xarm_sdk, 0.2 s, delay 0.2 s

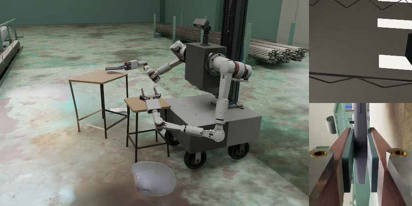R 411 -840 569, 90 43 -1, -1 0 -100, 10. L 432 28 609, -7 -85 53, 100 -8 -1, 78. Camera 983 1679 1142, -32 -88 -34, -94 34 0
right.set_servo_cartesian([411.1, -839.6, 569.0, -90.6, 0.0, -64.8])
right.set_gripper_position(111)
left.set_servo_cartesian([432.3, 28.5, 608.9, -1.0, 58.1, -95.6])
left.set_gripper_position(842)

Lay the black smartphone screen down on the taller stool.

right.set_servo_cartesian([410.6, -838.6, 543.4, -90.8, 0.3, -64.7])
right.set_gripper_position(0)
left.set_servo_cartesian([432.3, 28.3, 608.8, -1.0, 58.1, -95.5])
left.set_gripper_position(846)
